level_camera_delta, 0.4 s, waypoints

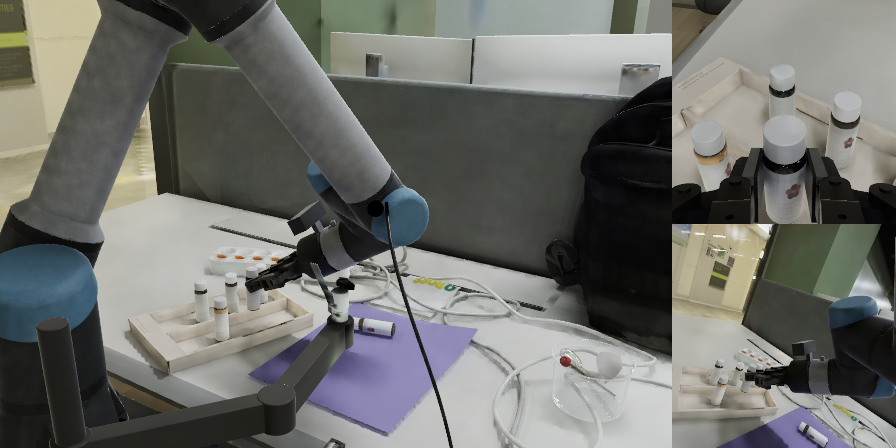R -133 464 1031, -82 49 29, 33 -1 94, 21. Camera 566, 0 33 94, 100 0 0

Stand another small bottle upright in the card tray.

R500531500500500500479
